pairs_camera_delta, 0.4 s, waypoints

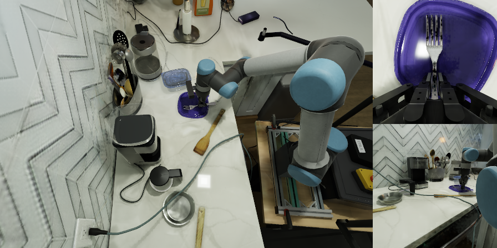R 79 -112 1111, -2 46 89, -18 -87 45, 10. Camera 962, 1 -46 -89

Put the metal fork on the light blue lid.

position x=+0 y=-6 z=-11 grip=-10
